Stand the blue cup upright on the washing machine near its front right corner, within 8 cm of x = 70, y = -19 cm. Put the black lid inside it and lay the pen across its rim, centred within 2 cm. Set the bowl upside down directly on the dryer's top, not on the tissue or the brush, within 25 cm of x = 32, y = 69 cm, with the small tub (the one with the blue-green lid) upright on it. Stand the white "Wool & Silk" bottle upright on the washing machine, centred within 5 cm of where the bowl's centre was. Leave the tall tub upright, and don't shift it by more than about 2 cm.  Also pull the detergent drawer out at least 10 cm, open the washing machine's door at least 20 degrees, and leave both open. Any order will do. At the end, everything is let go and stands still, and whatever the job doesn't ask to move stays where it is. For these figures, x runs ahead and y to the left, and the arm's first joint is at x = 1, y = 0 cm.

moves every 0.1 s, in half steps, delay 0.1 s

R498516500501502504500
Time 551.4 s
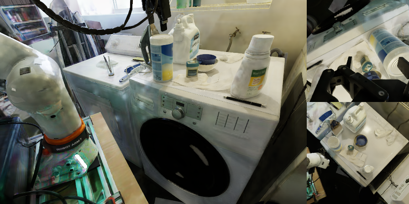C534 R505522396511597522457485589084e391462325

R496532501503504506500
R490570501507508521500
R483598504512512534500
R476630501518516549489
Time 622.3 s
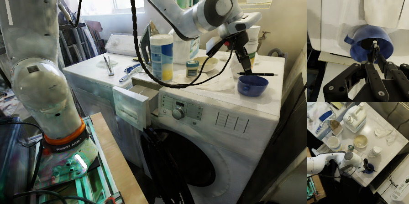C534 R592567386547587485530501595015e458468363

R504532501
R502528500
R502520500
R502514500
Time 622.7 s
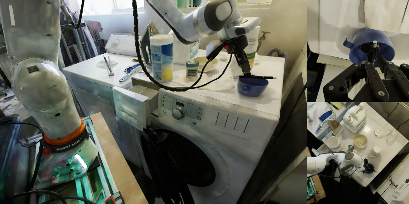C534 R593570386547587484530501595015e459469364

R500510500502500498514
R500508500502500498514
R500508498502500498514
R498508498500502500506
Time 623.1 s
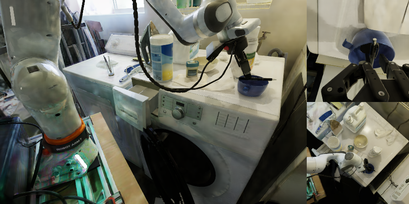C534 R593570386548587485530500596029e459469364

R498508498
R500506500
hold
hold
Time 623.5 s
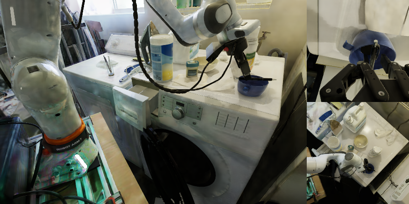C534 R593571386547587485530501596028e460469365

hold
hold
hold
hold
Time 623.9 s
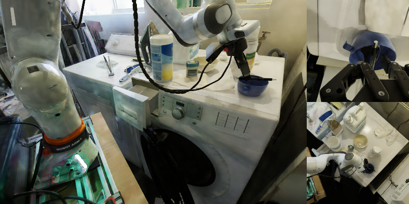C534 R593571386547587485530500595028e460469365

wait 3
R502480500
R502462500
R500440502500498500500
R494424499
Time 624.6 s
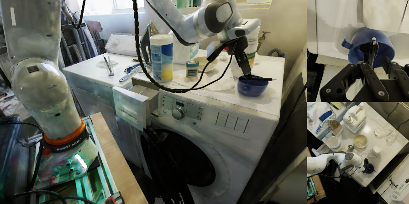C534 R594568387549586485530499595028e459468364

R482432514503490510500
R470446530506482519500
R455470569512472532500
R445488596517462539500
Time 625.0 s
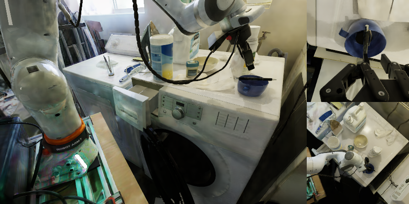C534 R593561391545589491526497597028e457467363

R434498622520454545500
R426502636524448548500
R426498638526446548500
R432494634528444548500
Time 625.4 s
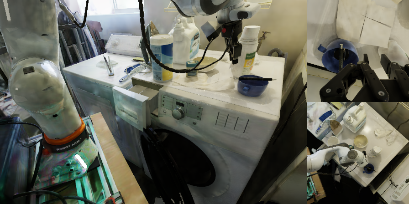C534 R582561410525596509505489599028e458468363

R447494614525450542500
R461496600523456537500
R476506576518464529500
R484514558515472524500
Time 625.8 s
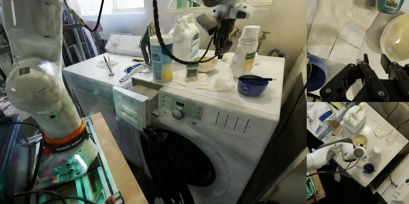C534 R574560426503597523488478597028e463471365

R493510537510480515500
R495504522507486511500
R496496514505490507500
R493490509505492505500
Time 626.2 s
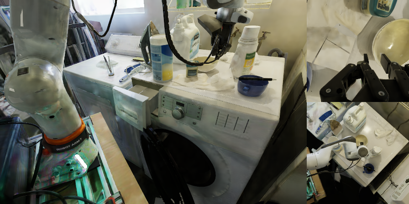C534 R574563429498597525484475596028e467475366

R491490507505492505500
R489490507505492505500
R492492503503494504500
R496496501
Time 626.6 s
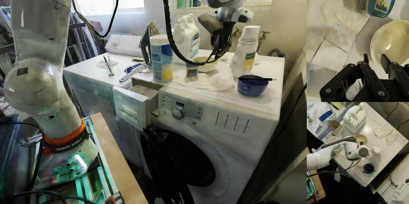C534 R573562430496596526482473595028e467475366

hold
hold
hold
hold
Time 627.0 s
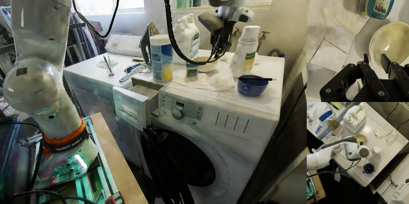C534 R573562430494596527481473594028e468475366

hold
R499516506
R498532512
R498550516
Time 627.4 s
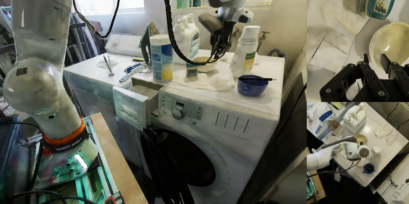C534 R572563431494596527481473594028e469476367

R499562520
R503564521
R502562518
R500552516
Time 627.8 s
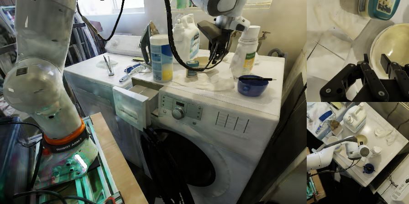C534 R572572433492596526481473594028e471478368

R498542514
R499532510
R499526508
R499518506
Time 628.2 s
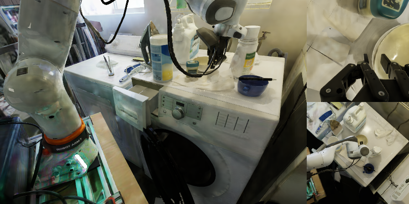C534 R572577435492596526482473594028e472480369

R499510504
R500506502
R500504502
R500504502
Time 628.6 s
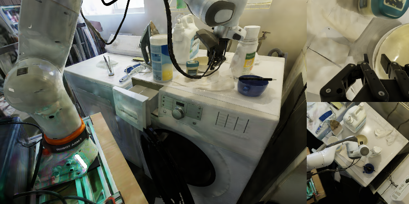C534 R572578435492596526482473594028e472481370

R500504502
R496504499
R496500497
R495496495
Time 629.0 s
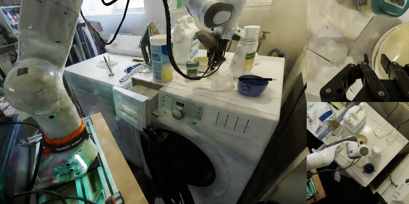C534 R573579436494596527481473594028e472480370

R497492494
R497492494
R497494496
hold
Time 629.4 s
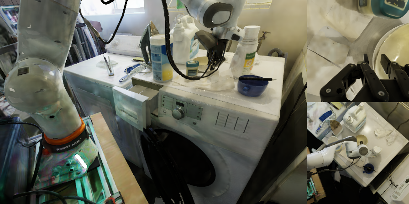C534 R572578435495596527481473594028e471480370

hold
hold
hold
hold
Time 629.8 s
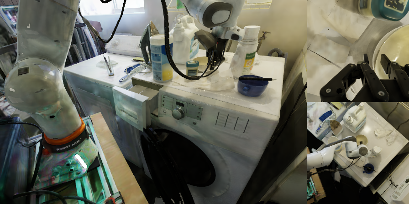C534 R572578435495596527481473594028e471479370

hold
R502502502502500500473
R502502500502500500473
R504502501500500500475
R504502501500500500484
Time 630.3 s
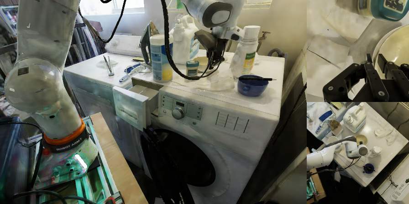C534 R572578435495596527481472594008e471479370

R504502501500500500493
R500504498500500502495
R500506498498500502495
R500506498498500502495
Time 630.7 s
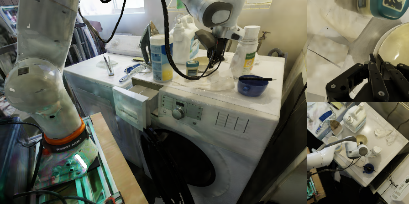C534 R572578436495596527482472594005e471479370

R500506498
R500506498
R500506498
R500506498
R500488498
R500470498
R499436496498498498495
R499404494497498494495
R486362486493496489495
R469330478490494487495
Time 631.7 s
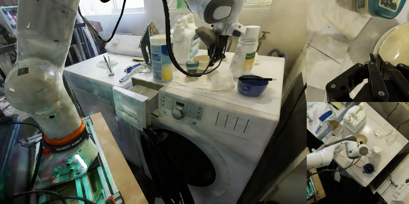C534 R572571435495596526479474594005e469477369

R449312473486496486495
R433308473484496486495
R420314478482496484495
R414324479480496481495
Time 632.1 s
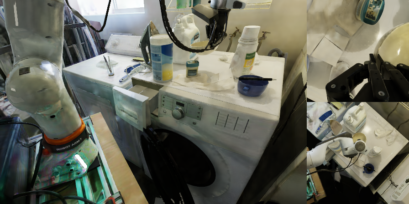C534 R567546432501598518473482595005e459469365

R407334486479496479495
R400340493479496477495
R395348504477494473495
R389352514478492469495
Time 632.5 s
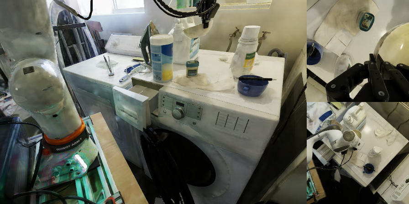C534 R555523432511599507467497594005e447462362

R384360527478490465495
R380366535479488461495
R377378545479486457495
R376388552480484453495
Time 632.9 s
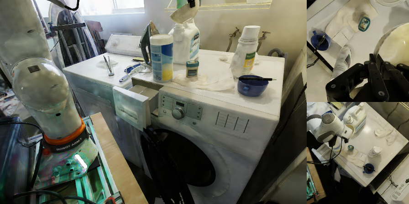C534 R539504439528596496461515591005e436458358

R373402562480482449495
R372412570481480447495
R371426576481478445495
R373434580483476443495
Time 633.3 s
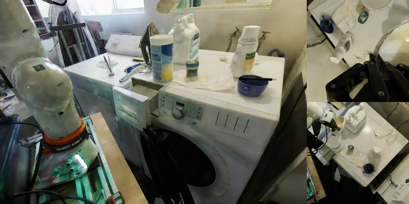C534 R521491451552585491457535583005e427457356

R374448586485474444495
R374458588485472442495
R373470590487470442495
R373478592487468442495
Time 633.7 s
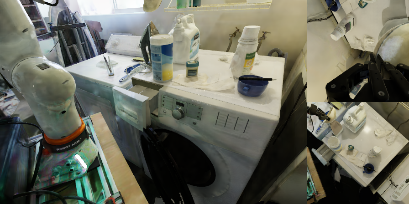C534 R502486467574566493457555572005e421456357

R373490594489466442495
R374500599491466442495
R374514599491466444495
R374522601493464447495
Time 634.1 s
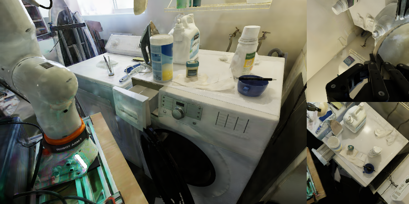C534 R483487482590542505463571560005e419457360

R374530599493464449495
R372534596495462449495
R371542592494462451495
R369550590496462453495
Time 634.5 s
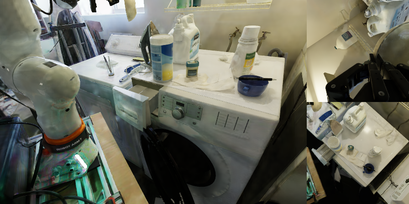C534 R465494497596519521473583549005e419459367

R368558584496462455495
R367562579498462455495
R367568575497462457495
R366572571497462459495
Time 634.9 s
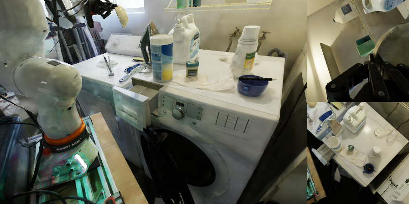C534 R446505510592499539484590540005e420463377

R365580563497462463495
R365584557498462466495
R367586549498462467495
R369588543498464469495
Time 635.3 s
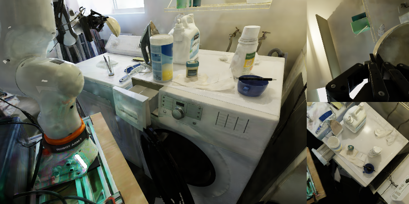C534 R427520519581485557493594534005e420470389

R375588534500466472495
R377588528499466474495
R384586521499468476495
R391584516501470478495
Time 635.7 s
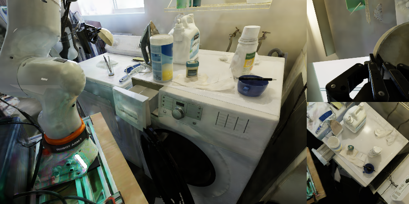C534 R409536525568478570501596529005e418478399

R398578509500472482495
R402574505500474484495
R409568502502474486495
R415564501502476486495
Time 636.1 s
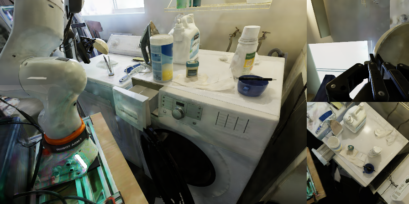C534 R396551526556475579506596527005e414486405

R422560498502478488495
R428556499501480490495
R434550497503482492495
R439546500503482492495
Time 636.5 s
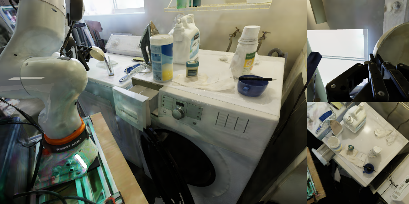C534 R386562525547474584509596525005e411492410

R451544504503484492495
R459542509503484492495
R472536513505488495495
R480530516506492497495
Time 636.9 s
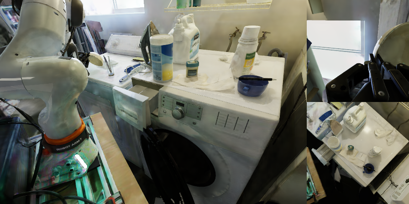C534 R381572525540474588512596524005e409497412

R486522516506494499495e471524508
R486516514506496501495e469520504
R484508512506496501495
R485510510504496503495
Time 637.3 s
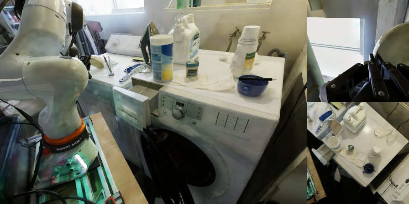C534 R381576527539471587514596525005e407501414

R489508507503496504495
R491508505501496504495
R492508503501496504495
R490508503
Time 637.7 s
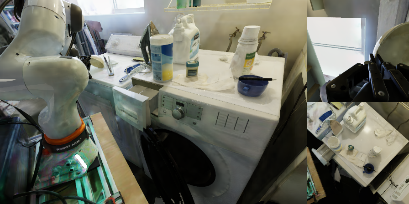C534 R381576527539470587514595526005e405502414

R490508503
R490508503
R490508503
R490506501
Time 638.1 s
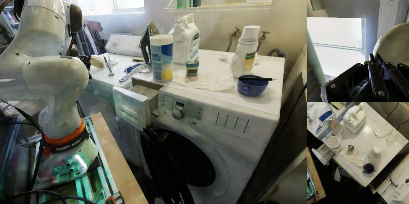C534 R381576527539470587513595527005e405502414

R492506501
R496504501
R498504502
R500504502
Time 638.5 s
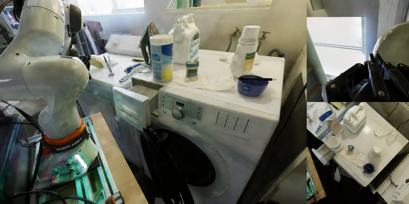C534 R380576528538470587512595528005e404502414

R500504502
R500504502
R500504502
R500504502
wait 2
R499502496489500505514
R497502490481500508511
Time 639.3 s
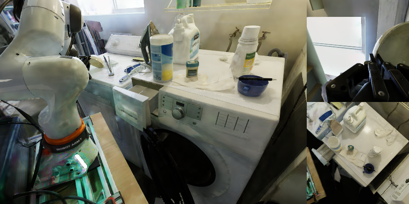C534 R379576528538470588512596527006e405502414

R496500483470500512510
R503478474470504514500
R508462469468506512506
R508458467466506510506
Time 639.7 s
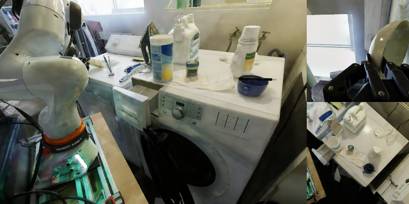C534 R377582528538489592502599511017e407498412

R511468465464504509517
R513470465465504508512
R516474470465504508522
R518478474465504506513
